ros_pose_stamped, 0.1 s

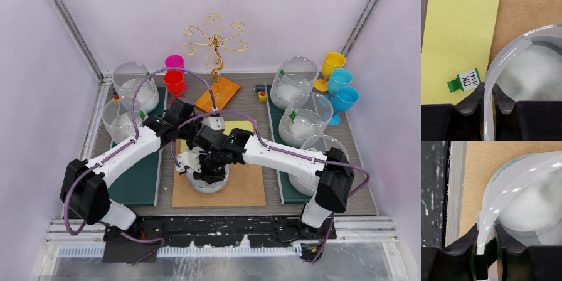R 141 34 144, -11 48 -87, 99 16 -4, 18. L 280 42 162, 24 -67 -70, -97 -19 -15, 7. Camera -169 8 955, 49 2 -87, -1 -100 -2
right_pose: {position: {x: 0.1414, y: 0.0335, z: 0.1440}, orientation: {x: -0.629, y: -0.734, z: -0.151, w: 0.207}}
right_gripper: {position: 0.0176}
left_pose: {position: {x: 0.2803, y: 0.0420, z: 0.1617}, orientation: {x: 0.693, y: -0.608, z: 0.338, w: 0.187}}
left_gripper: {position: 0.0073}

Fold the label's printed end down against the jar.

right_pose: {position: {x: 0.1421, y: 0.0383, z: 0.1487}, orientation: {x: -0.626, y: -0.732, z: -0.161, w: 0.213}}
right_gripper: {position: 0.0174}
left_pose: {position: {x: 0.2766, y: 0.0432, z: 0.1608}, orientation: {x: 0.692, y: -0.612, z: 0.331, w: 0.191}}
left_gripper: {position: 0.0000}
